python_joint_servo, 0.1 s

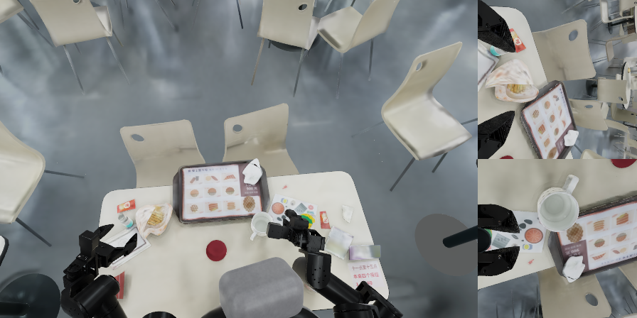R joints -3 -35 39 -138 70 64 73, 406 -171 146, 57 12 -81, 81 -25 53, 22. L joints 12 15 45 -132 -18 54 -81, 376 437 220, 75 -33 -58, -39 -92 1, 92. Camera 75 39 1325, 45 -3 -89, -6 -100 0
right.servo_j([-0.052, -0.611, 0.686, -2.404, 1.228, 1.117, 1.269])
right.gripper.move(0.022)
left.servo_j([0.212, 0.254, 0.788, -2.298, -0.308, 0.940, -1.413])
left.gripper.move(0.092)

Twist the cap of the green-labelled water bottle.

right.servo_j([-0.001, -0.626, 0.548, -2.473, 1.045, 1.095, 1.252])
right.gripper.move(0.000)
